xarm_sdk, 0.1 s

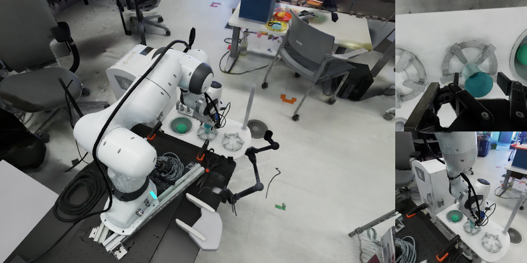R 604 2 75, -2 9 -100, 1 100 9, 68. Camera -208 -369 1154, 55 29 -78, 47 -88 0
arm.set_servo_cartesian([603.6, 2.1, 75.3, 174.7, -1.1, 179.4])
arm.set_gripper_position(658)

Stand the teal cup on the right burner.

arm.set_servo_cartesian([609.9, 3.3, 69.1, 174.8, 0.0, 179.5])
arm.set_gripper_position(663)
